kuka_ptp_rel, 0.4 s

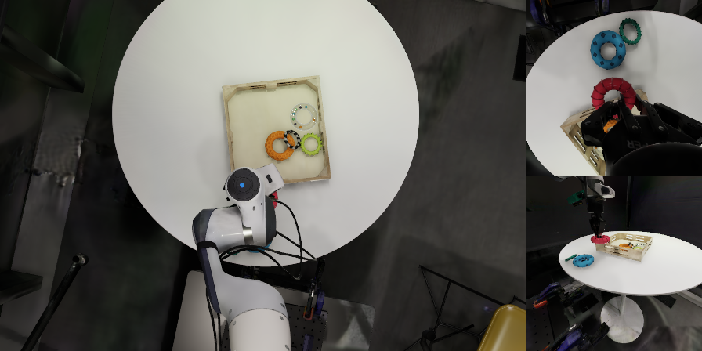R joints 19 1 -1 -137 -2 136 26, 461 145 93, -5 -1 -100, 12 99 -1, 28. Camera 437 101 1479, 6 1 -100, 20 -98 0

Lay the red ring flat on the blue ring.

PTP_REL {A1 0.80, A2 -7.97, A3 1.39, A4 -10.42, A5 0.11, A6 2.15, A7 3.96}
GRIP(0.0)
